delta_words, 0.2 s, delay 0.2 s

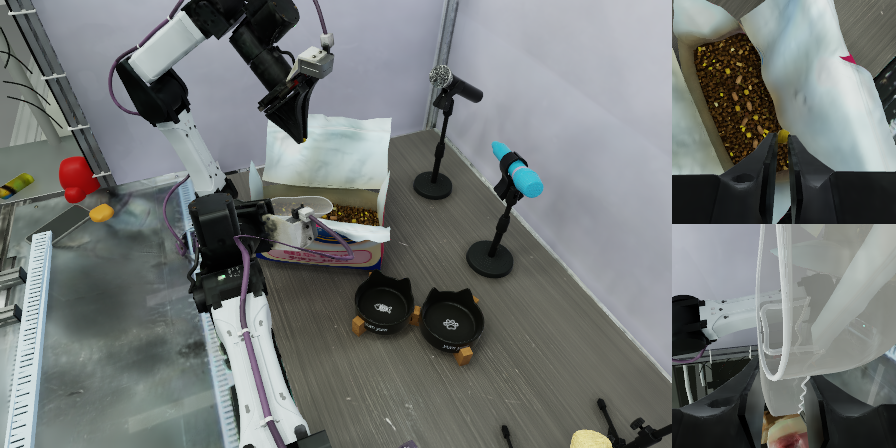R -169 536 552, 11 30 95, 20 93 -32, 28. L -63 468 685, 60 71 -35, -44 -7 -90, 7. Camera 843, 0 72 70, 100 0 0

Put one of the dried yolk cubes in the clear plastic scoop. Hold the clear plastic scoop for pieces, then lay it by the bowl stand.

R right 12 up 17 away 51 tipaway 8 cw 3 tipleft 4 close 28 L right 0 tipaway 0 close 7
